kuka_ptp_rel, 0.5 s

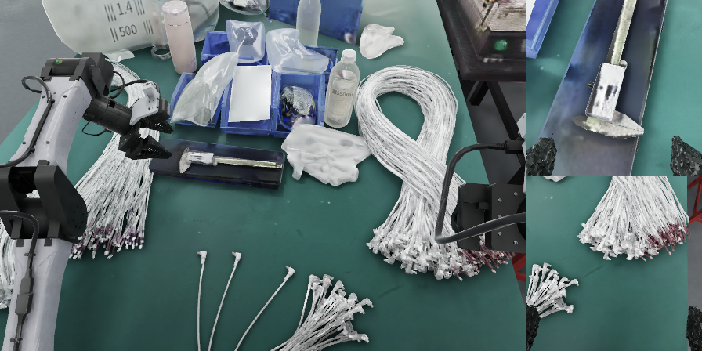R joints -13 76 99 -84 -5 -13, 274 -302 322, 50 -1 -87, 2 -100 2, 94. L joints 9 160 164 -87 45 83, 543 226 103, 19 -69 -70, -97 -23 -3, 72. Camera 1 -59 716, 61 8 -79, 14 -99 0

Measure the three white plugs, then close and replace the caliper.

L: PTP_REL {A1 0.03, A2 1.36, A3 2.72, A4 -1.50, A5 0.13, A6 0.01}
L: GRIP(71.0)
